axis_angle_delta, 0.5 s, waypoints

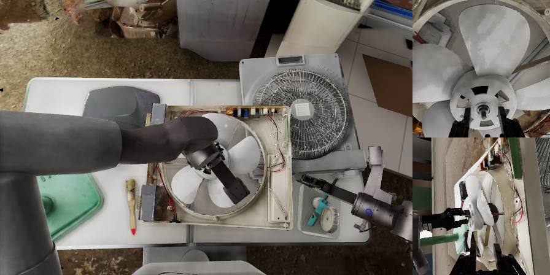R 277 -274 233, 47 76 -45, -8 -47 -88, 26. L 344 -40 167, 8 -13 -99, -61 78 -15, 42. Camera 158 3 979, 30 -4 -95, -1 -100 4

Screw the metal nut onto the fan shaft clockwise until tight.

right position: 0.0 0.0 0.0; rotation: -0.06 -0.11 0.99 0.9; gripper: 2.5
left position: -0.8 3.6 5.9; rotation: -0.21 0.13 0.97 0.9; gripper: 4.2
